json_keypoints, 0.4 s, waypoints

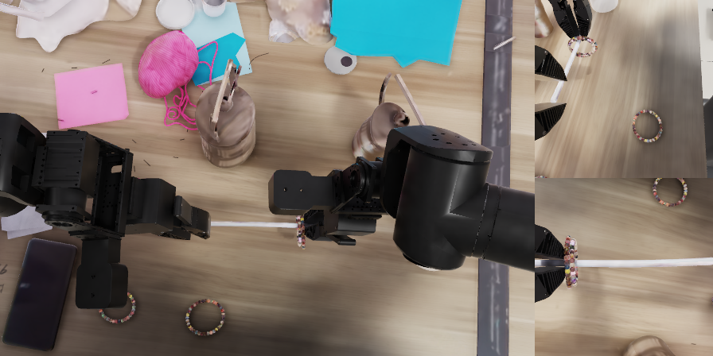R 359 -73 79, -5 30 -95, 99 17 0, 7. L 315 92 159, 4 -44 -90, -8 89 -44, 24. Camera 147 -30 974, 29 4 -96, 13 -99 0
{"right": {"points": [365.9, -109.0, 193.0, 345.9, -75.0, 78.9, 372.8, -70.3, 78.8]}, "left": {"points": [309.9, 144.6, 266.8, 313.3, 111.4, 149.5, 316.7, 72.4, 168.7]}}

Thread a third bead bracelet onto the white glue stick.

{"right": {"points": [365.9, -109.1, 192.9, 349.5, -74.4, 78.8, 369.2, -71.0, 78.7]}, "left": {"points": [315.3, 173.7, 246.5, 316.5, 160.0, 125.2, 321.9, 118.0, 138.1]}}
